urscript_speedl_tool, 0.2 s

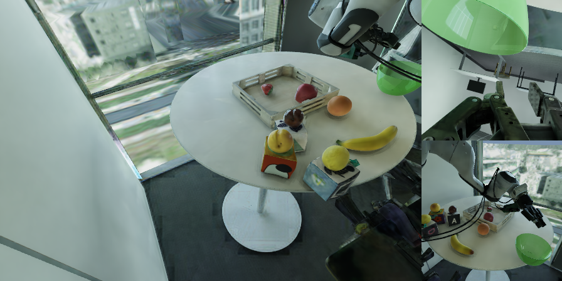R 627 346 771, 88 47 -4, -8 24 97, 34. Camera 496, -8 70 71, 99 12 0

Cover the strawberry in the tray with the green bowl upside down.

speedl(in_tool([0.024, 0.008, 0.010, -0.02, 0.00, -0.01]), a=5)
rq_move(152)
